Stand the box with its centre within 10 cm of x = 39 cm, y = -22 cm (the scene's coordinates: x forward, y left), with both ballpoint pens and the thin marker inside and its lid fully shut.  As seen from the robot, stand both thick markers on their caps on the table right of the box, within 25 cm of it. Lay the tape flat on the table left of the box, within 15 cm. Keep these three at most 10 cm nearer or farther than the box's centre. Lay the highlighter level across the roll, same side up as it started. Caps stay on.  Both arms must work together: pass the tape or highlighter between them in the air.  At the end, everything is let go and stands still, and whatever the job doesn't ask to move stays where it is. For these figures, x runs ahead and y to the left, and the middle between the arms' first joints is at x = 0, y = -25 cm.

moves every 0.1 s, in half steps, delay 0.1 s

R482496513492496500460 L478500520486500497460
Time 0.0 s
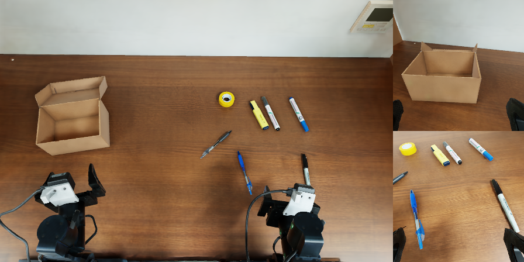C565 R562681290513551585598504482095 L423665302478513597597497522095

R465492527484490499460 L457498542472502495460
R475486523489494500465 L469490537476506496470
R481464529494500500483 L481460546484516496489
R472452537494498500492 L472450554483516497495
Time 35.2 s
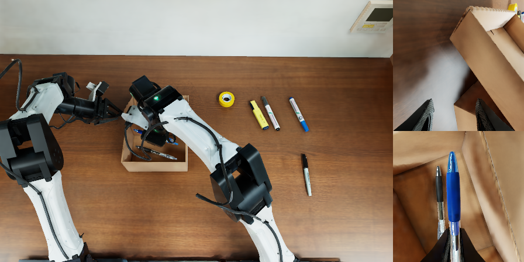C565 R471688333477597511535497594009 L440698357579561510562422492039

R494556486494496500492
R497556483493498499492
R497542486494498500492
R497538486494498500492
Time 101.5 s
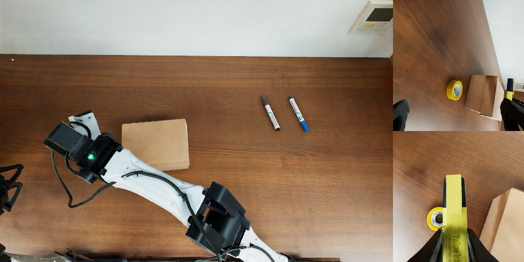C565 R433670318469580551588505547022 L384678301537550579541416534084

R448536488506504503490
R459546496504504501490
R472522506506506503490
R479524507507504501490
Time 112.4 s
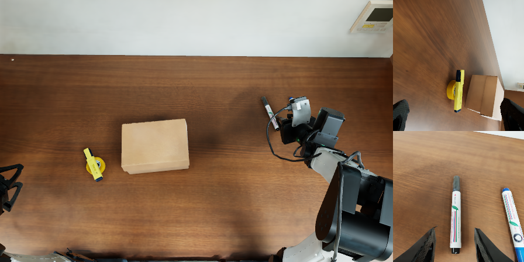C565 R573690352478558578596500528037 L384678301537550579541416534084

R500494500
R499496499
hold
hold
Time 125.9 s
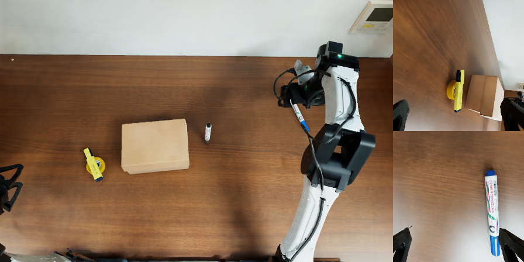C565 R582689364486597520598511514084 L384678301537550579541416534085

R545494511508484483500
R544494512507486484500
R544492512507488484500
R538492512507490487500
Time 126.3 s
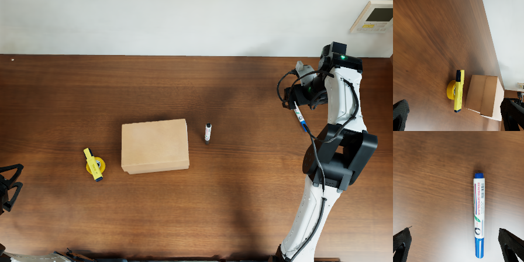C565 R586690365489597521597506522084 L384678301537550579541416534085

R538490509507490487500
R540488511508492486500
R540488514508492486500
R533488509506494489500
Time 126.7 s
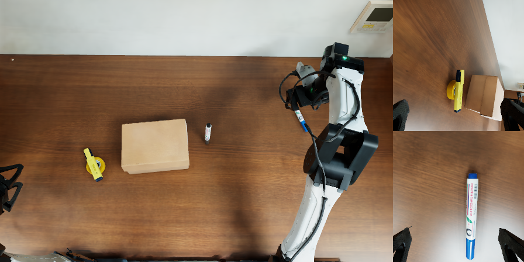C565 R588690365492597521596502527084 L384678301537550579541416534085

R528488508506498491500
R526486508506500491500
R526486508506500491500
R526486508506500491500
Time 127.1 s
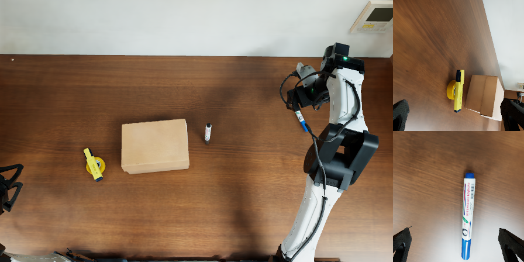C565 R589691365493597521596501529084 L384678301537550579541416534085

R523486508506500494500
R520486508506502494500
R513488507504500496500
R506494503
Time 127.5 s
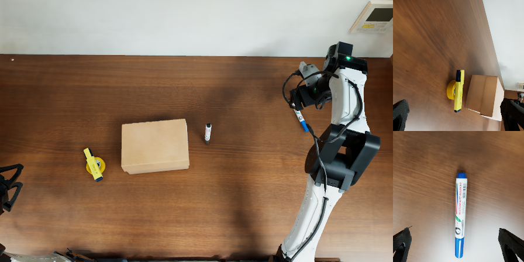C565 R591690366495597523596498529084 L384678301537550579541416534085

R500494503
R500498500
hold
hold
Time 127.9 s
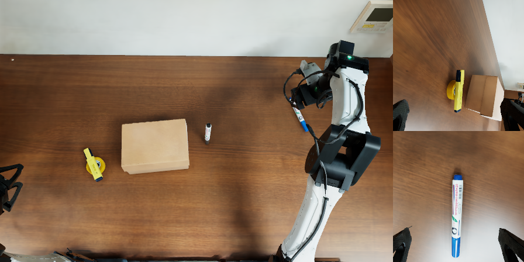C565 R592689367496597524596497529084 L384678301537550579541416534085

hold
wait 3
R499512501499502501460
R500522503499502501460
R500542506499502501480
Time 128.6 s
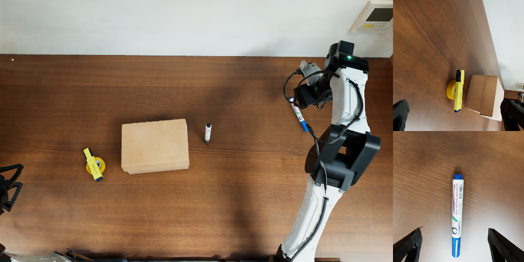C565 R592689366496597524595497530054 L384678301537550579541416534085

R500552508499502501500
R497560500494502503500
R494564494490502504500
R496558493490502504500
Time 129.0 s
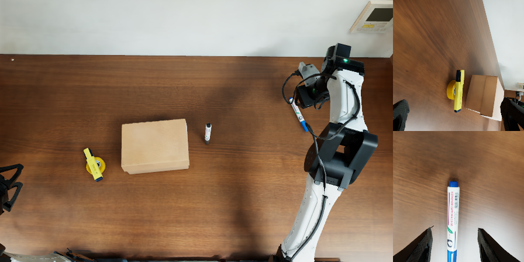C565 R593694369496597525595496529044 L384678301536550579541416534085

R496546496492502503500
R496536499
R497520503
R499514504
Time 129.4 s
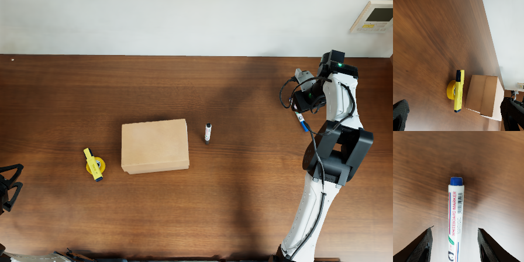C565 R592701368495598521596499530044 L384678301536550579541416534085

R499518504
R499524504
R496526501
R494524497
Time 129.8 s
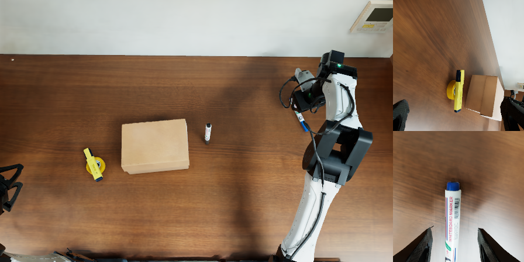C565 R593702369495597522596498530044 L384678301536550579541416534085

R494520494
R494516494
R494516494
R493516493
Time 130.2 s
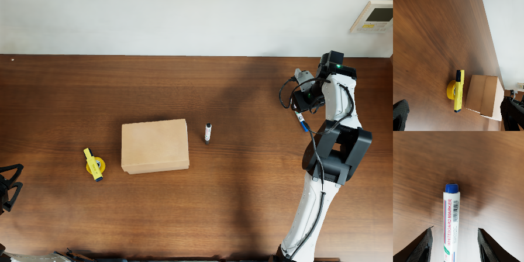C565 R593703370495597523596498530044 L384678301536550579541416534085

R493516493
R494516492
R496508496
hold
hold
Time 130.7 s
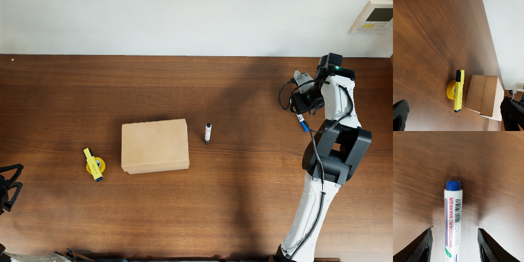C565 R593704369495598521596499529044 L384678301536550579541416534085

hold
R500500500499500501463
R500500500499500501463
R500500500500500500484
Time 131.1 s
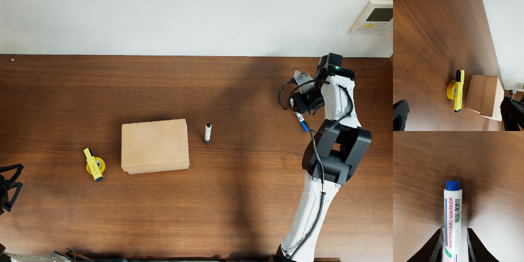C565 R593705369495598521596499528019 L384678301536550579541416534085

R500498503500500500493
R500498500500500500493
R501498501500500500493
R500478492500508500490
R498458482500514500490
R491452455501524501490
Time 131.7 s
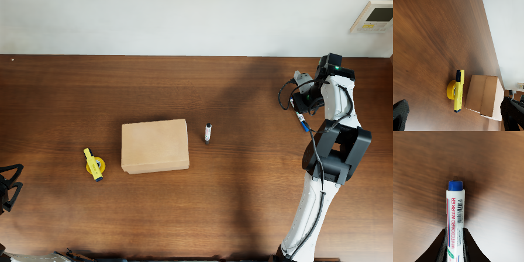C565 R593705368495598521596499527014 L384678301536550579541416534085

R482448430503532500490
R481444422504534499490
R481446422506534497490
R481452425508534497490
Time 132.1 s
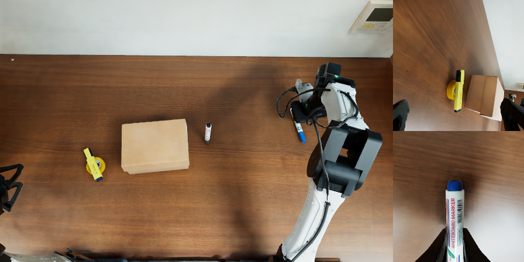C565 R590704357496598517599502513014 L384678301536550579541416534085

R478458422508534497490
R484462448507526496490
R482464446507526496490
R478468442510526496490
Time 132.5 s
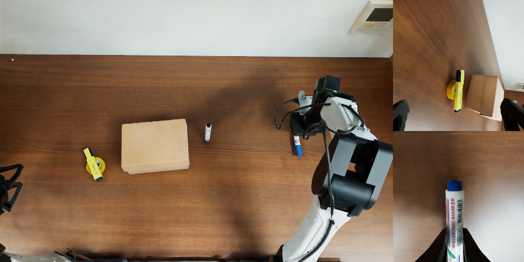C565 R587703345499599517600502498014 L384678301536550579541416534085

R472470423508528497490
R480466449510522496490
R484474456510520496490
R485484461510518496490
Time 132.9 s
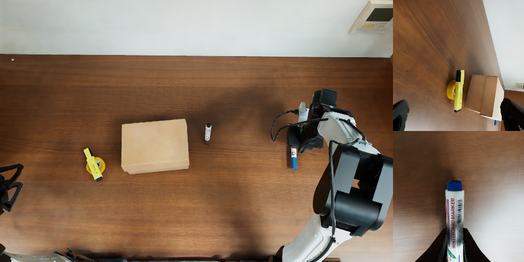C565 R583702334502598517599501485014 L384678301536550579541416534085

R484490454506516497490
R485488463507514496490
R490484473508512494490
R491482477510510496490
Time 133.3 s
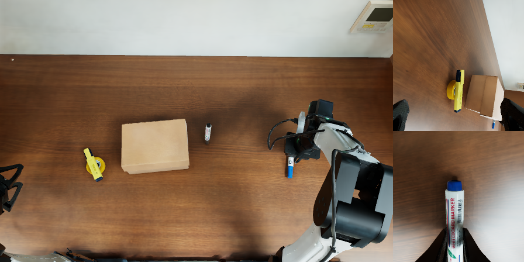C565 R581705327503599517597501477014 L384678301536550579541416534085

R491484480507508496490
R494484486507504496490
R496488490507502496490
R494494489506502497490
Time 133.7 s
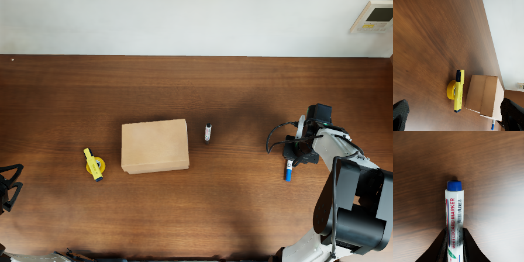C565 R581705325504598518596501474014 L384678301536550579541416534085

R494498486
R496502484
R496502484
R496502484
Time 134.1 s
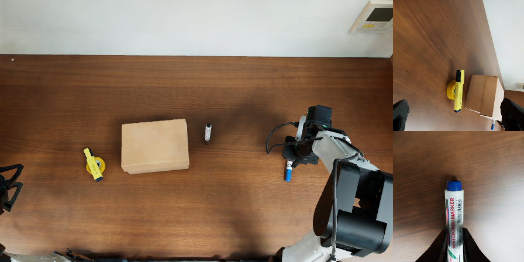C565 R581705325505598520596501473014 L384678301536550579541416534085

R496502484
R496502484
R496502484
R496502487
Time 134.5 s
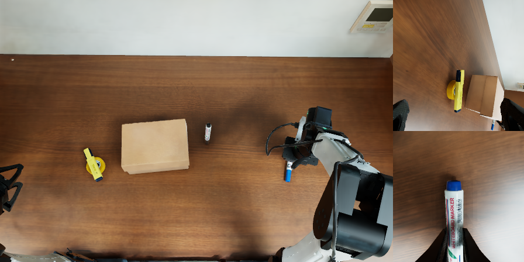C565 R580705324505598521596501472014 L384678301536550579541416534085

R497502492
R499502496
R497502497
hold
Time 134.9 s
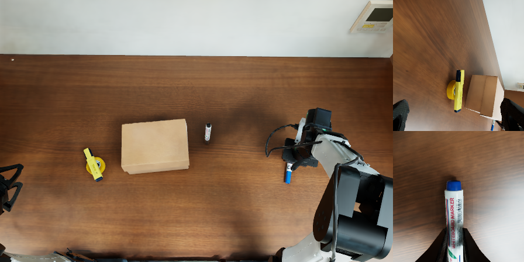C565 R580705323506598521596500472014 L384678301536550579541416534085

hold
hold
R499502499500498500523
R499502499500500500523
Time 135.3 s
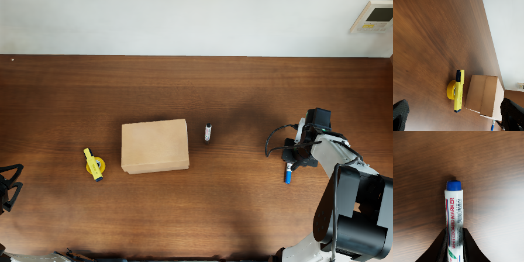C565 R580705323506598520596500472017 L384678301536550579541416534085

R500498503500500500515
R502490513
R502490513
R502490513
R502490513490500504500
R503488514476500507500
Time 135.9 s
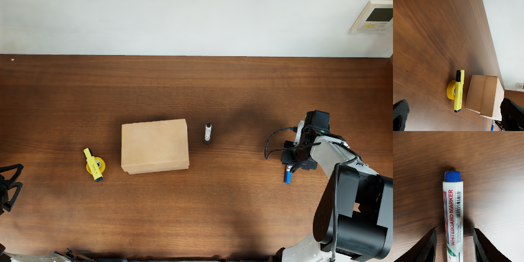C565 R580706321506598517596499473035 L384678301536550579541416534085

R506490523470500510500
R507492524469500509500
R507496521468500510500
R507498521468500510500
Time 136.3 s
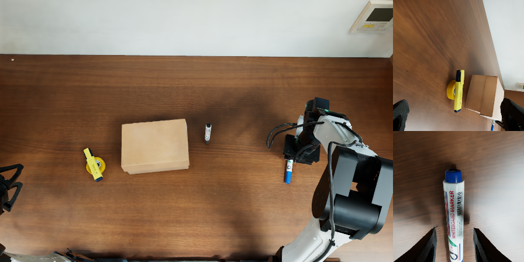C565 R580704321499600496596499473035 L384678301536550579541416534085

R506504520468500510500
R504508518468500510500
R506510517468500510500
R506510517468500510500
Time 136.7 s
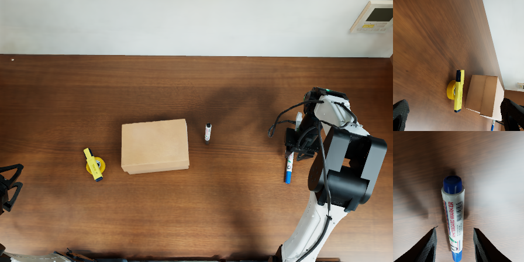C565 R580704322493596472596499473035 L384678301536550579541416534085

R506510517480500506500
R504510516494500503500
R503506508
R502502507
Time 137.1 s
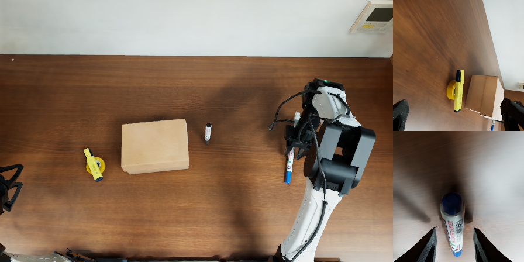C565 R580705323490591461596499473035 L384678301536550579541416534085

R503502506
R503502506
R503504503
R500506500
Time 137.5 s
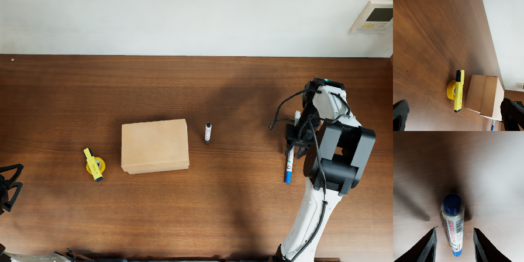C565 R581704324490592462596499473035 L384678301536550579541416534085

R501504499
hold
hold
hold
R501500501500500500471
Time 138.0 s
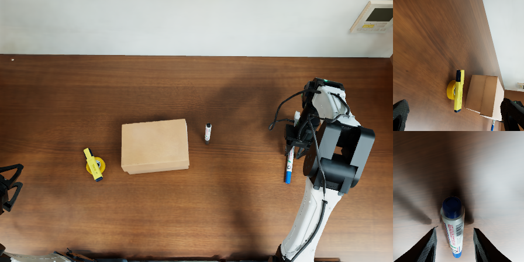C565 R580705324490592461596499473035 L384678301536550579541416534085

R501500501500500500471
R500500500500500500488
R501500499500500500493
R501500499500500500493
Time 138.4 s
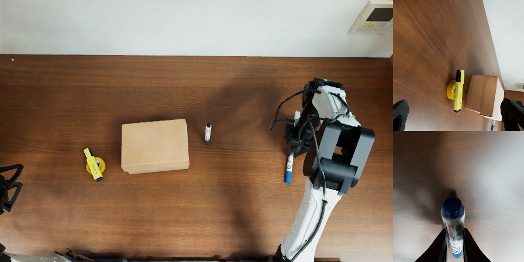C565 R581705324490592461596500473014 L384678301536550579541416534085

R499500499500500500493
R499484499
R499468499503500500490
R496442501510500498490
R492418509518498498490
R482408516534492500490
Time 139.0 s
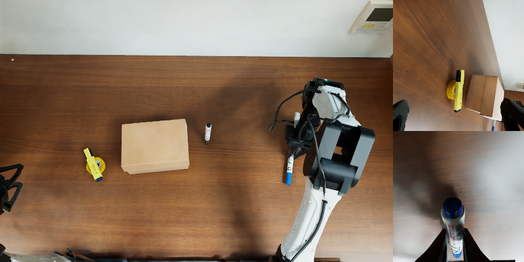C565 R580703323489591459596500473014 L384678301536550579541416534085

R469412520548486502490
R455430515552482504490
R445446505547480506490
R442454502543480508490
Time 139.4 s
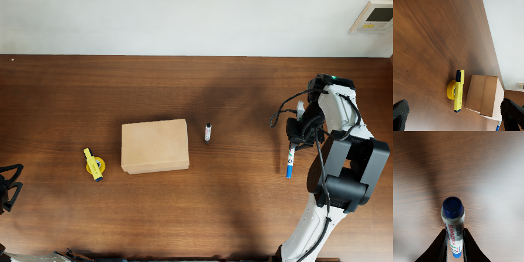C565 R577692326491598481598505480014 L384678301536550579541416534085

R445456502544480509490
R445454502545480508490
R443452501545478508490
R443452501545478508490
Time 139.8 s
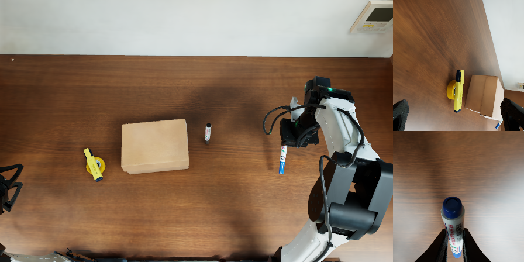C565 R570688328490599504599511491014 L384678301536550579541416534085

R443454501545478508490
R443456498545478508490
R442458497545478508490
R439462497544478509490
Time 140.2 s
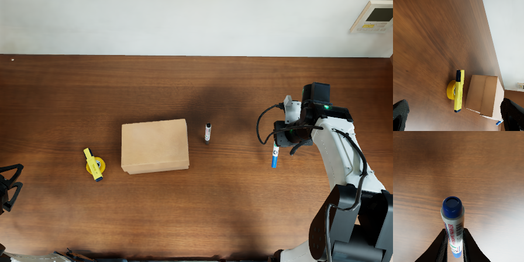C565 R563682330486595528599513505014 L384678301536550579541416534085

R439468497544478509490
R436478497544478509490
R433484494544478509490
R433490491541478509490
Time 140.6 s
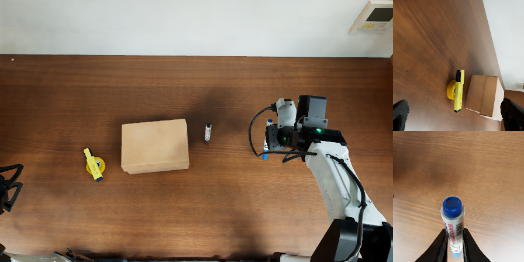C565 R555679332480584550597513518014 L384678301536550579541416534085

R433490491541478509490
R436492491541478509490
R435492490540478508490
R436494488540478508490
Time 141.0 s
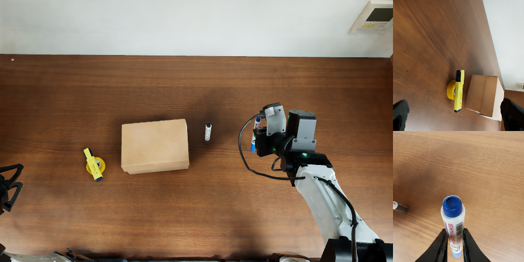C565 R546678334471568568595509531014 L384678301536550579541416534085

R436494488540478508490
R442504485537480508490
R447512485530482507490
R456526482520486505490
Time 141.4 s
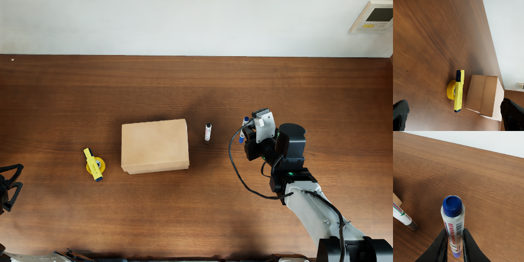C565 R538676336462547580591501542014 L384678301536550579541416534085

R469538481507490504490
R480538480500494503490
R488530483
R490526485
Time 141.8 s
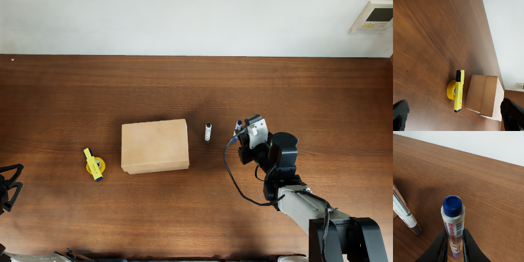C565 R534680336458541581589499546014 L384678301536550579541416534085

R491518486
R490520485
R491518486
R490520485
